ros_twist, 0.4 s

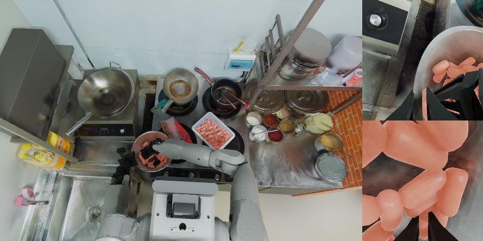R 417 263 20, -11 54 -83, -65 60 47, 9. L 404 314 97, 80 -7 -60, 18 -92 34, 13. Camera 76 18 1408, 40 1 -92, 6 -100 2

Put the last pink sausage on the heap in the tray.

right_twist: {linear: {x: 0.009, y: -0.087, z: 0.127}, angular: {x: -0.18, y: 0.30, z: -0.60}}
right_gripper: {position: 0.006}
left_twist: {linear: {x: 0.000, y: 0.000, z: 0.000}, angular: {x: 0.00, y: 0.00, z: 0.00}}
left_gripper: {position: 0.008}
